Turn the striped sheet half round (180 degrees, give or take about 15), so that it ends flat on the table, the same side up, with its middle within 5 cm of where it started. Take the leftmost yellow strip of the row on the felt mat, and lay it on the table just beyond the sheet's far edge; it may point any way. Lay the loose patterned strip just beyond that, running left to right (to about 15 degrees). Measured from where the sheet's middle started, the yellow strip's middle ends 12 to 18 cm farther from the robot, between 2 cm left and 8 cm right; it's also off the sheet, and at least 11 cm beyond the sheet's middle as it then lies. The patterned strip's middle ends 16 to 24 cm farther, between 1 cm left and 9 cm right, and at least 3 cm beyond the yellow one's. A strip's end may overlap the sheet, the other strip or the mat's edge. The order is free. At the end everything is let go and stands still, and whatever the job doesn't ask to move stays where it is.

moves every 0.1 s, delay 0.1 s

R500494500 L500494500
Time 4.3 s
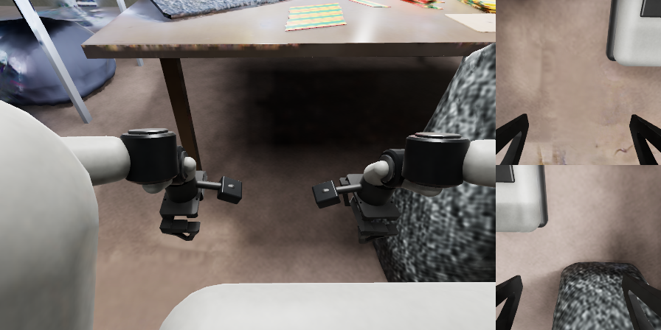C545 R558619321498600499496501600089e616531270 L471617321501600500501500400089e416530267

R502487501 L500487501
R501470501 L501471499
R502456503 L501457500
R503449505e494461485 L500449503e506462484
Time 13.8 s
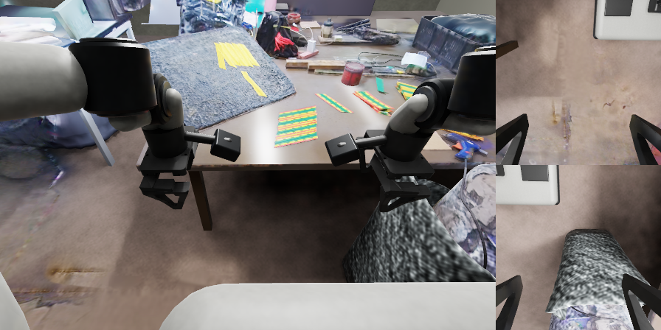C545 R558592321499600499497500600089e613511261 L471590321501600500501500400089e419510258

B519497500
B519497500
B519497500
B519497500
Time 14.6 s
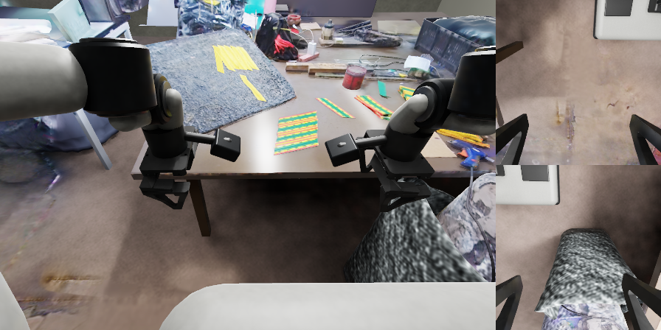C545 R558592321499600499497501600089e613511261 L471590321501600500501500400089e419510258

B519497500
B519497500
B519497500
B519497500
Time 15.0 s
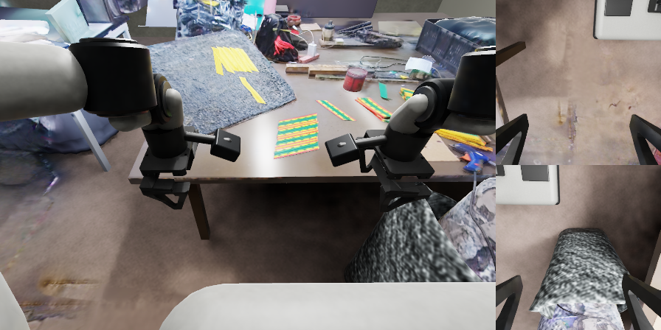C545 R558592321499600499497501600089e613511261 L471590321501600500501500400089e419510258

B519497500
B519497500
B519497500
B519497500
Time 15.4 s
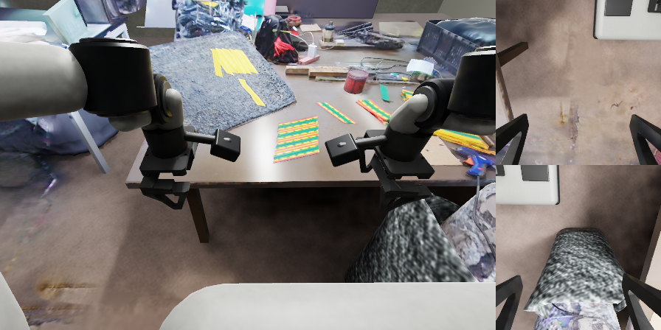C545 R558592321499600499497501600089e613511261 L471590321501600500501500400089e419510258

B519497500
B519497500
B519497500
B519497500
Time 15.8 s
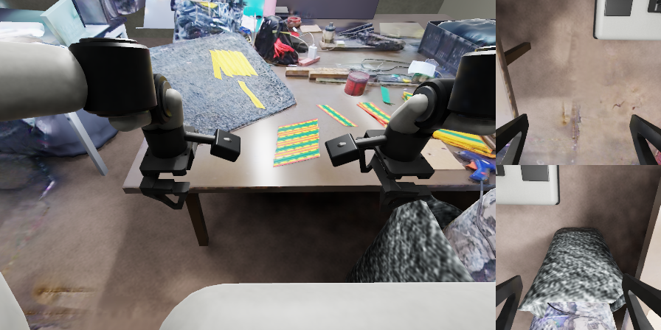C545 R558592321499600499497501600089e613511261 L471590321501600500501500400089e419510258

B519497500
B519497500
B519497500
B519497500
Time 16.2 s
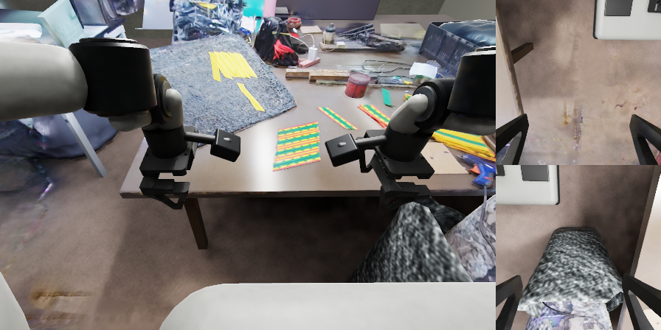C545 R558592321499600499497501600089e613511261 L471590321501600500501500400089e419510258

B519497500
B519497500
B519497500
B519497500
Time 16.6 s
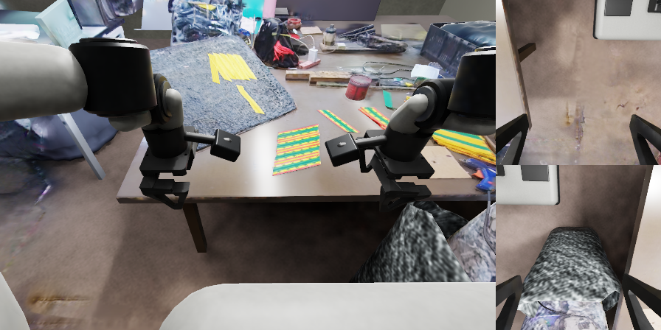C545 R558592321499600499497501600089e613511261 L471590321501600500501500400089e419510258

B519497500
B519497500
B519497500
B519497500
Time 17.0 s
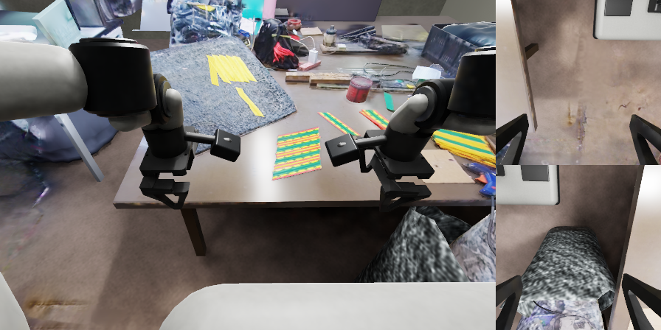C545 R558592321499600499497501600089e613511261 L471590321501600500501500400089e419510258

B519497500
B519497500
B519497500
B519497500
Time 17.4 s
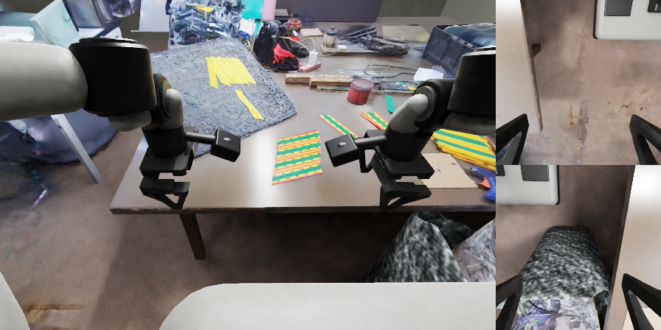C545 R558592321499600499497501600089e613511261 L471590321501600500501500400089e419510258

B519497500
B519497500
B519497500
B519497500
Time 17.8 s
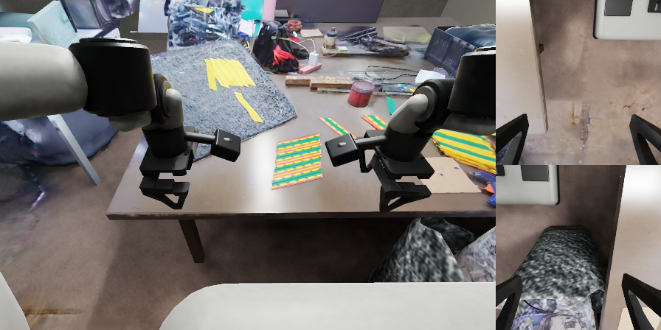C545 R558592321499600499497501600089e613511261 L471590321501600500501500400089e419510258

B519497500
B519497500
B519497500
B519497500
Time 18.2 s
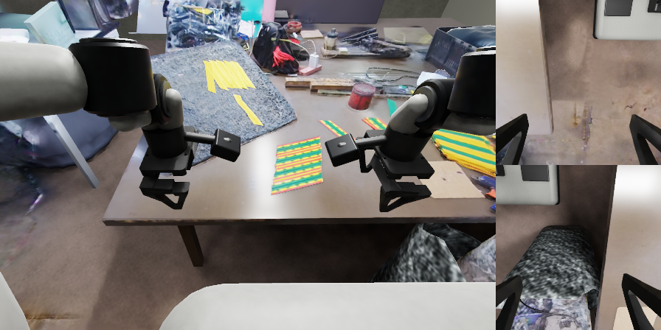C545 R558592321499600499497501600089e613511261 L471590321501600500501500400089e419510258

B519497500
B519497500
B519497500
B519497500
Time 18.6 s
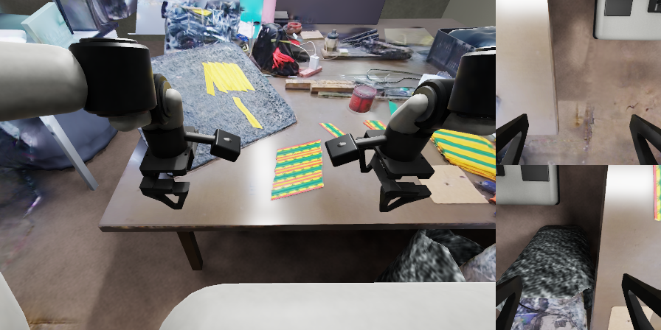C545 R558592321499600499497501600089e613511261 L471590321501600500501500400089e419510258

B519497500
B519497500
B519497500
B519497500
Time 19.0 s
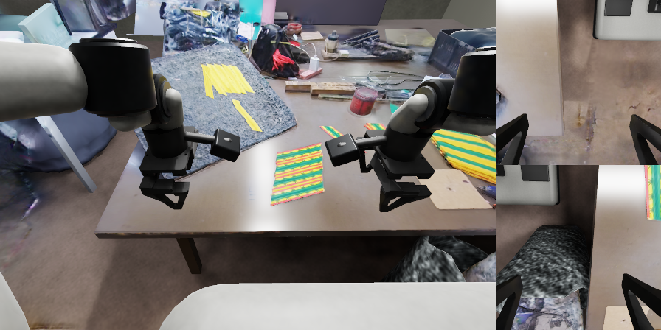C545 R558592321499600499497501600089e613511261 L471590321501600500501500400089e419510258

B519497500
B519497500
B519497500
B519497500
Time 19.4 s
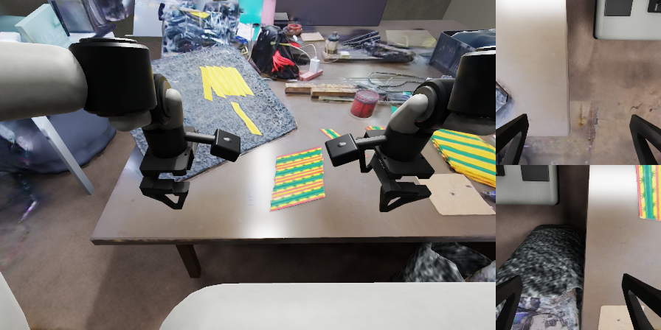C545 R558592321499600499497501600089e613511261 L471590321501600500501500400089e419510258

B519497500
B519497500
B519497500
B519497500
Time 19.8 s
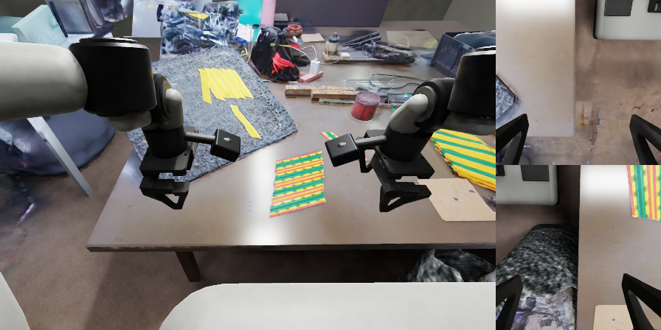C545 R558592321499600499497501600089e613511261 L471590321501600500501500400089e419510258

B519497500
B519497500
B519497500
B519497500
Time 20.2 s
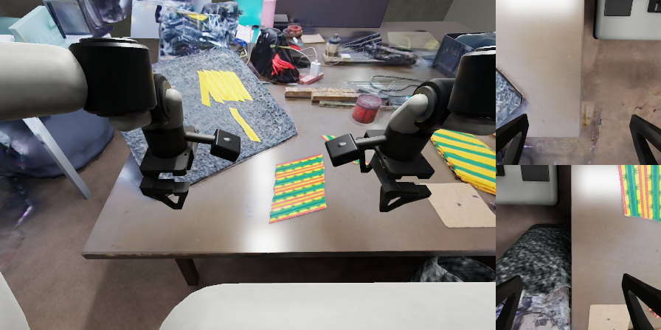C545 R558592321499600499497501600089e613511261 L471590321501600500501500400089e419510258

B519497500
B519497500
B519497500
B519497500
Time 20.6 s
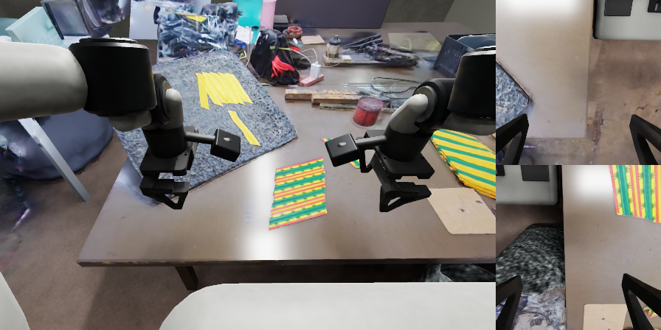C545 R558592321499600499497501600089e613511261 L471590321501600500501500400089e419510258

B519497500
B519497500
B519497500
B519497500
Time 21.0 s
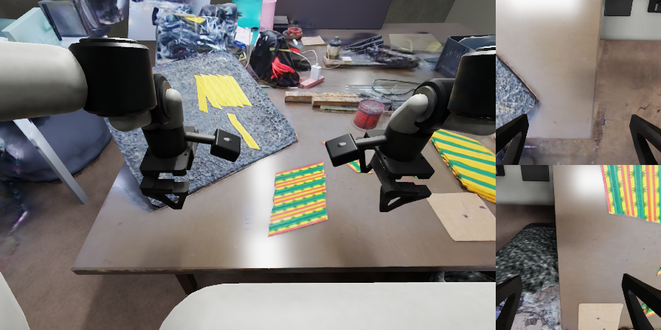C545 R558592321499600499497501600089e613511261 L471590321501600500501500400089e419510258

B519497500
B519497500
B519497500
B519497500
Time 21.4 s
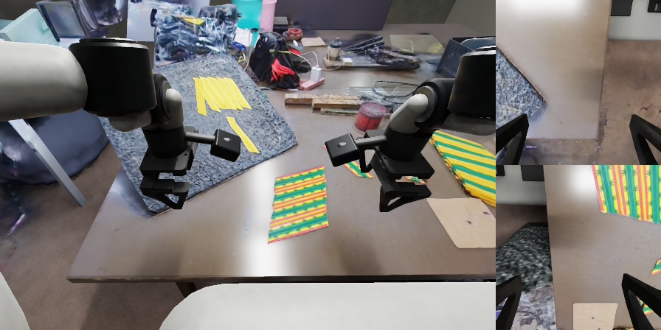C545 R558592321499600499497501600089e613511261 L471590321501600500501500400089e419510258

B519497500
B519497500
B519497500
B519497500
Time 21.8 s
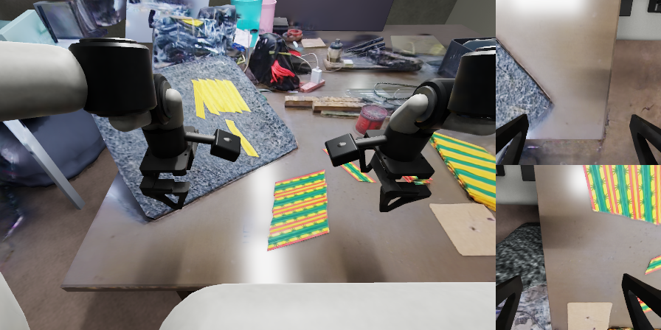C545 R558592321499600499497501600089e613511261 L471590321501600500501500400089e419510258

B519497500
B519497500
B519497500
B519497500
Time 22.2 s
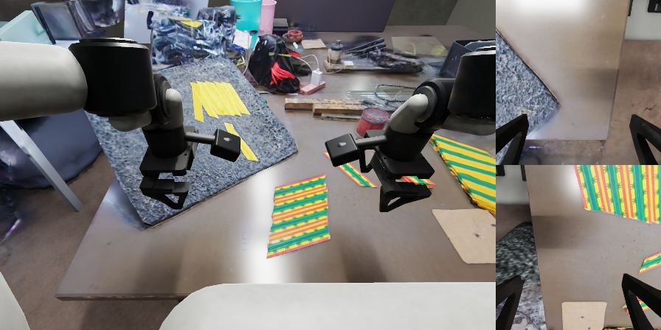C545 R558592321499600499497501600089e613511261 L471590321501600500501500400089e419510258

B519497500
B519497500
B519497500
B519497500
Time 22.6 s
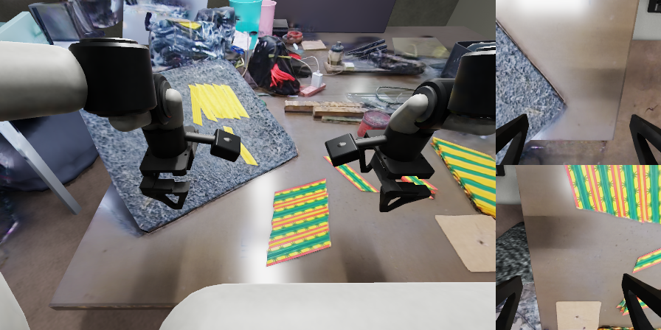C545 R558592321499600499497501600089e613511261 L471590321501600500501500400089e419510258

B519498500
B519497500
B519497500
B519497500
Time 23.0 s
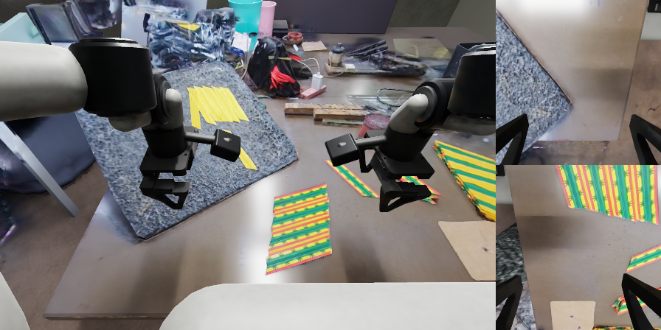C545 R558592321499600499497501600089e613511261 L471590321501600500501500400089e419510258

B519497500
B519497500
B519497500
B519497500
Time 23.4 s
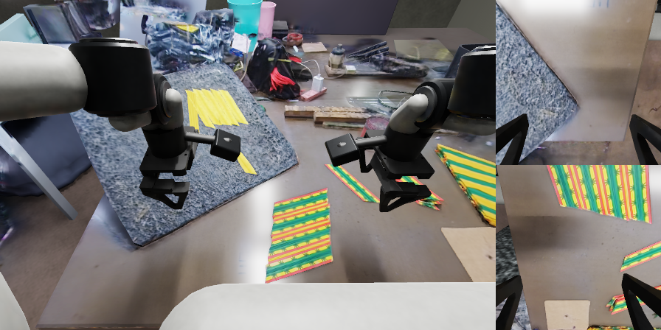C545 R558592321499600499497501600089e613511261 L471590321501600500501500400089e419510258

B519497500
B519497500
B519497500
B519497500
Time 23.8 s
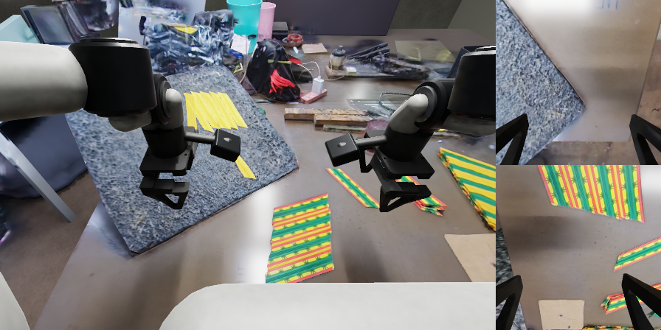C545 R558592321499600499497501600089e613511261 L471590321501600500501500400089e419510258

B519497500
B519497500
B519497500
B519497500
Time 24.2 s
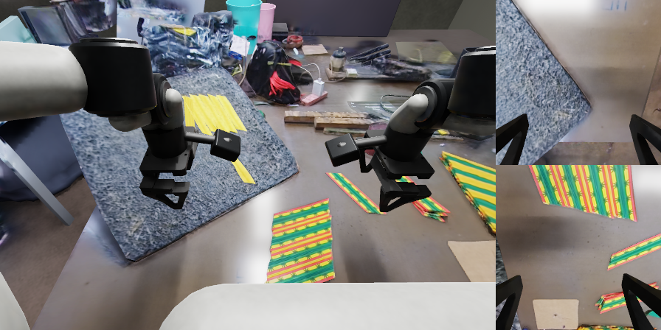C545 R558592321499600499497501600089e613511261 L471590321501600500501500400089e419510258

B519497500
B519497500
B519497500
B519497500
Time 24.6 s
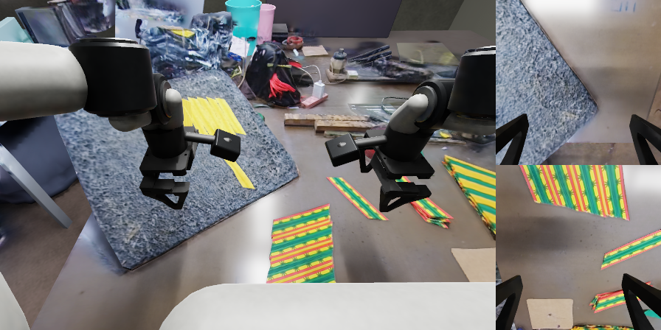C545 R558592321499600499497501600089e613511261 L471590321501600500501500400089e419510258

B519497500
B519497500
B519497500
B519497500
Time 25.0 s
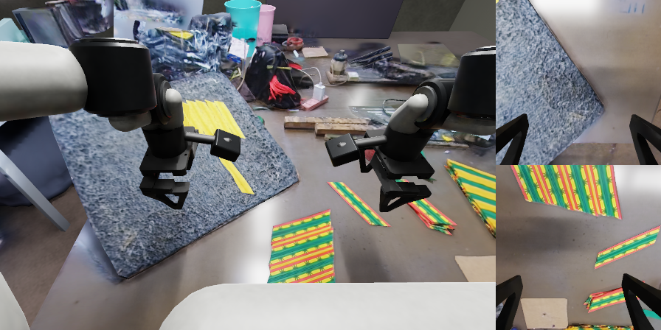C545 R558592321499600499497501600089e613511261 L471590321501600500501500400089e419510258

B519497500
B519497500
B519497500
B514498500
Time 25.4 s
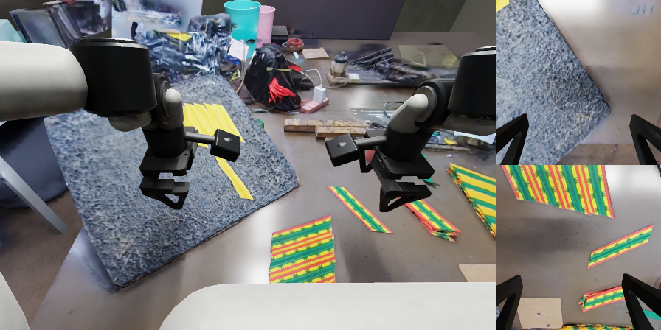C545 R558592321499600499497501600089e613511261 L471590321501600500501500400089e419510258

B509499500
hold
hold
hold
